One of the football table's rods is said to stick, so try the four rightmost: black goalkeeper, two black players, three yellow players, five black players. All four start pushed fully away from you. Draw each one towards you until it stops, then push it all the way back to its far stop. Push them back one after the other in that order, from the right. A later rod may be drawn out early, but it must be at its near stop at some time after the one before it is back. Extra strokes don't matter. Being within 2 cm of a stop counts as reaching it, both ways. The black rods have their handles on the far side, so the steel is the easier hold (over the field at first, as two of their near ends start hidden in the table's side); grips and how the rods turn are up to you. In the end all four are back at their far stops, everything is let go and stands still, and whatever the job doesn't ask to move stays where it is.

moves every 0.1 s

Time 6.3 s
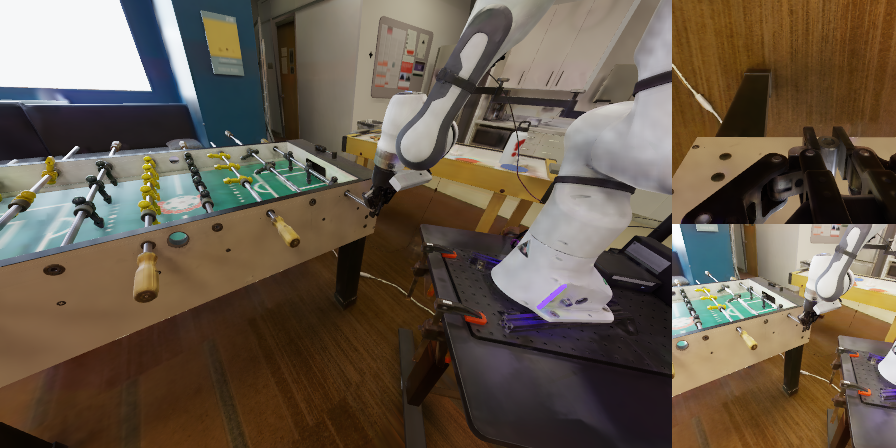C533 R535589403494599509418500443017e593435352

R449498574
R450498573
R458498562
R466499551
R476499537
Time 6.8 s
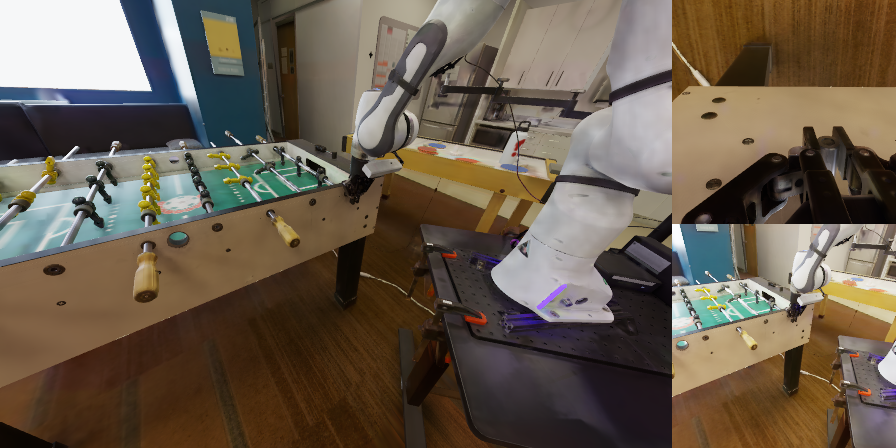C533 R521589424494599510418501443017e582442359

R483499527
R487499520
R490499517
R493499513
R495499510
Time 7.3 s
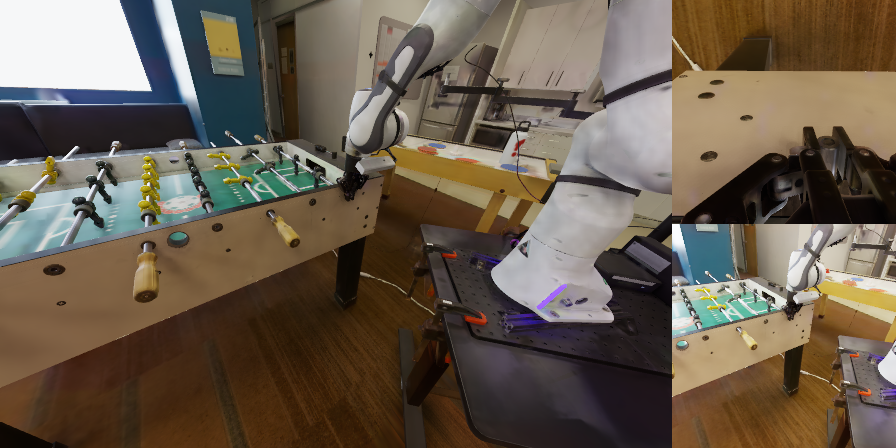C533 R518589428494599510418501443017e580445362

R495499510
R495499510
R495499510
R495499510
R495499510
R495499510
R497498506500500501538
R500498502500500501538
R503491498500500501537
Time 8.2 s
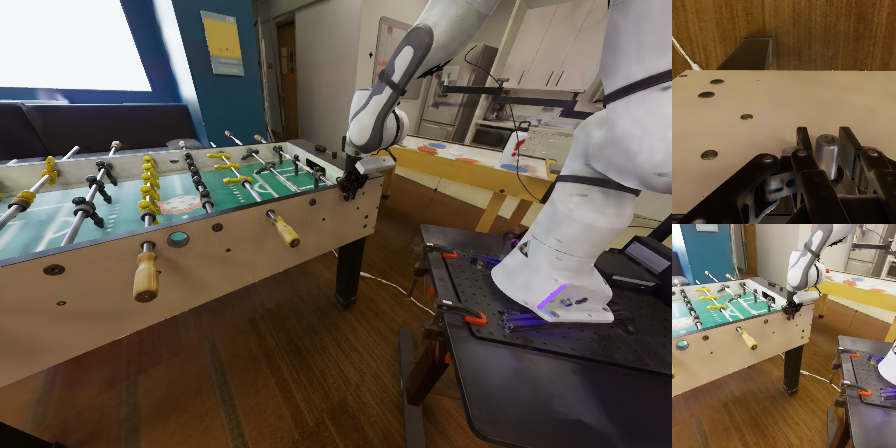C533 R518588429494599510418501443031e580444361

R506484493500499501528
R505468493500499501518
R505453493500499500509
R497443494
R489439495
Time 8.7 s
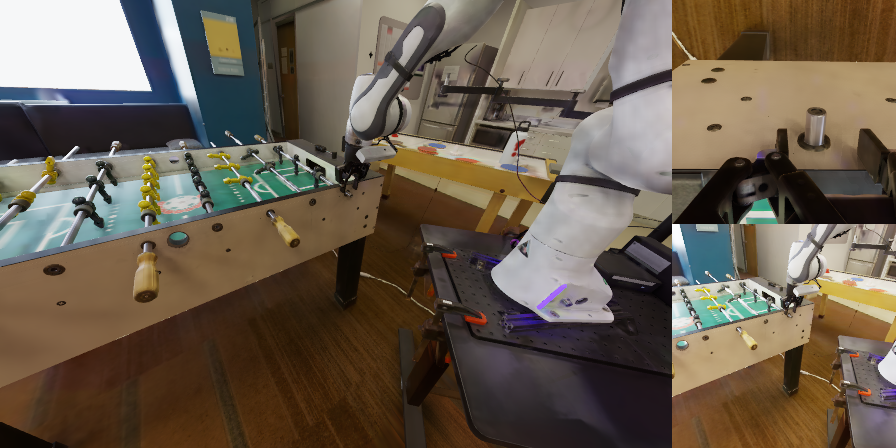C533 R515578429492599510419499442054e584441359

R472449498
R459461503
R443479508
R431492513500502497500
R422502516500502497500
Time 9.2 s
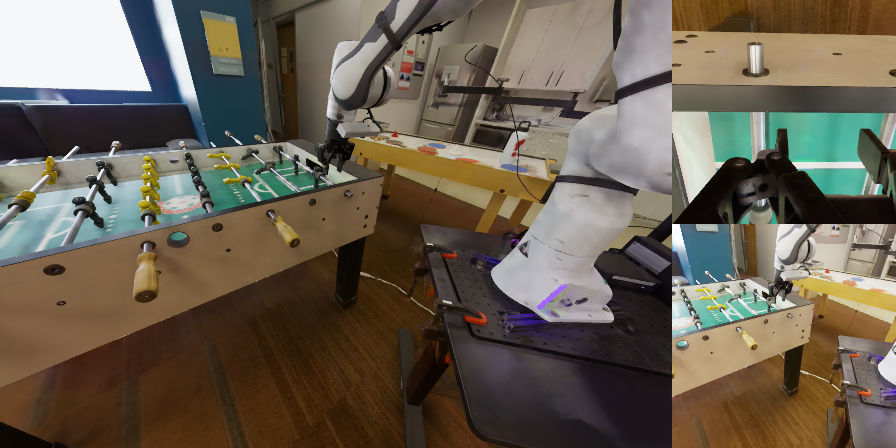C533 R498564430491599510419498441054e582442357

R417509519500502497500
R422518518500502497500
R428524517499502497500
R443538515499502498500
R454548514
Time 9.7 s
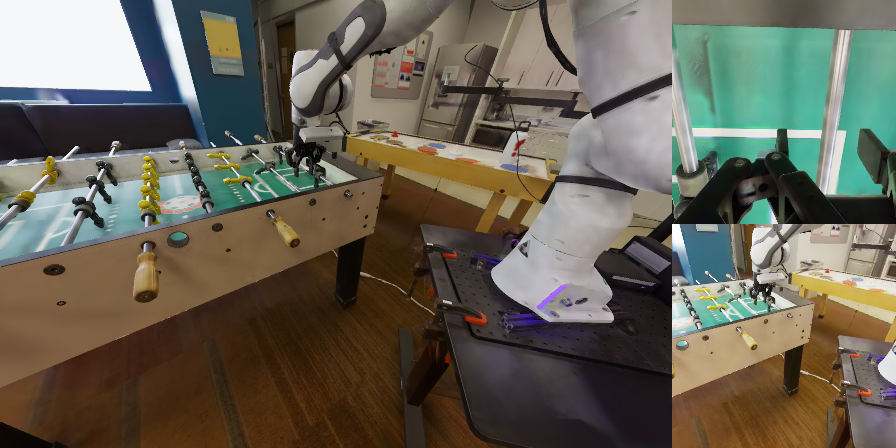C533 R473571435492599510419500441054e566457363

R469552512
R479551510
R485538509
R488525509
R491511507500502501460
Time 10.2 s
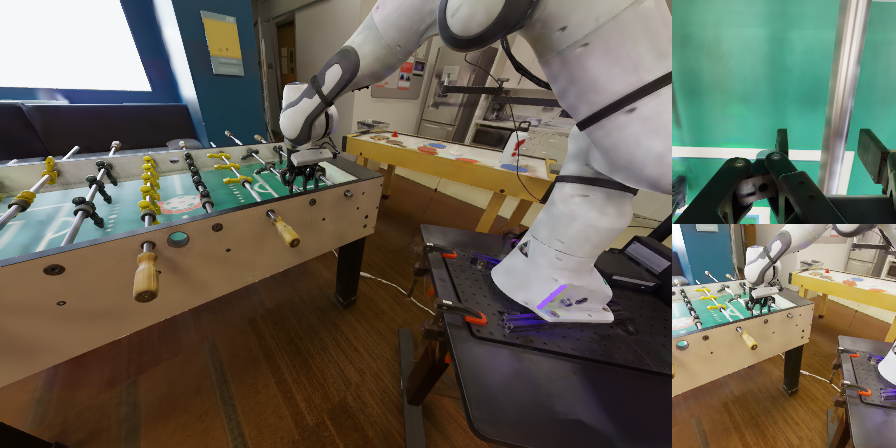C533 R468588437495599510419501441053e557470367

R492502505500502502460
R493498503500502502460
R494498502500502502460
R495502502500502501469
R498506503500502501479
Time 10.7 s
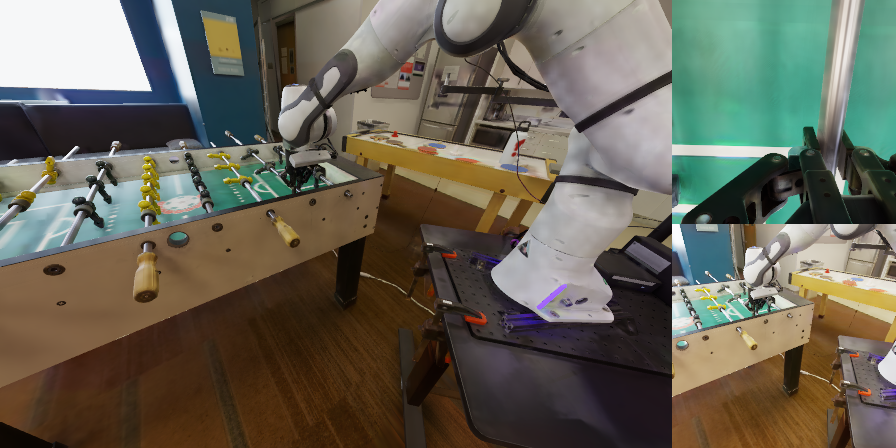C533 R466589437494599510419501441017e556471367

R499506504500502501483
R499506504500502501483
R499506504500502501483
R499506504
R499506504
R499506504
R499506504
R499506504
R502505500
R504503496
R512502485
R520501474
R528501462
R535501453
